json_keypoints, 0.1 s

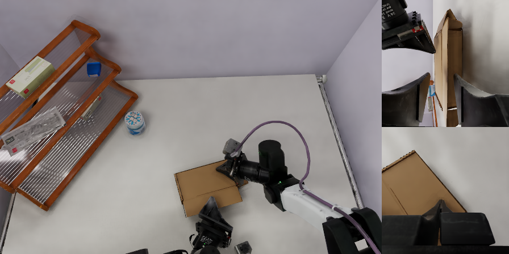R 348 -99 69, 39 82 -42, 90 -43 0, 0. L 235 -71 62, 82 -52 -23, -29 -4 -96, 45. Camera 58 13 918, 46 -3 -89, -4 -100 1
{"right": {"points": [301.1, -197.3, 119.0, 338.5, -94.4, 69.0, 356.6, -102.9, 69.0]}, "left": {"points": [136.6, -8.8, 89.5, 225.8, -72.4, 30.8, 244.8, -69.8, 92.7]}}

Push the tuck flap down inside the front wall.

{"right": {"points": [301.1, -197.3, 118.9, 338.6, -94.4, 69.0, 356.7, -102.9, 69.1]}, "left": {"points": [137.0, -8.3, 90.9, 227.2, -72.3, 35.8, 244.3, -69.5, 91.5]}}
